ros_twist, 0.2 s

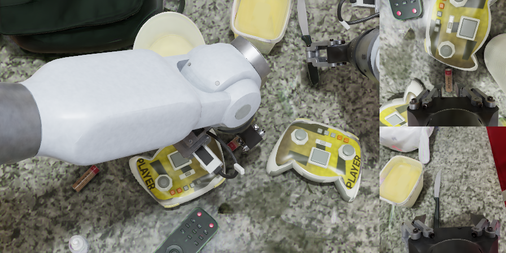R 575 -311 80, 50 -2 -87, -4 -100 0, 89. L 470 -137 29, 11 -18 -98, 86 52 0, 26. Camera 146 1 993, 34 -6 -94, -16 -99 0

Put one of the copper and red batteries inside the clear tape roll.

right_twist: {linear: {x: 0.000, y: 0.000, z: 0.000}, angular: {x: 0.00, y: 0.00, z: 0.00}}
right_gripper: {position: 0.090}
left_twist: {linear: {x: -0.001, y: -0.009, z: -0.046}, angular: {x: 0.00, y: 0.00, z: 0.00}}
left_gripper: {position: 0.027}
